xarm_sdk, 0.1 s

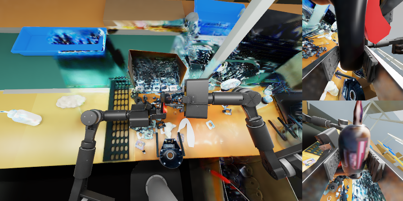R 510 18 300, 13 96 -23, 87 0 50, 41. L 477 30 207, 0 -100 0, -70 0 71, 34. Camera 323 120 735, 38 -7 -92, -5 -100 6
right.set_servo_cartesian([510.5, 17.8, 300.4, 114.8, -56.8, 151.1])
right.set_gripper_position(432)
left.set_servo_cartesian([477.2, 30.3, 206.9, 89.7, -44.8, 0.5])
left.set_gripper_position(357)

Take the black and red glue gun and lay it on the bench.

right.set_servo_cartesian([510.5, 17.8, 300.4, 114.7, -56.6, 151.3])
right.set_gripper_position(745)
left.set_servo_cartesian([477.2, 30.3, 207.6, 89.7, -44.8, 0.5])
left.set_gripper_position(0)
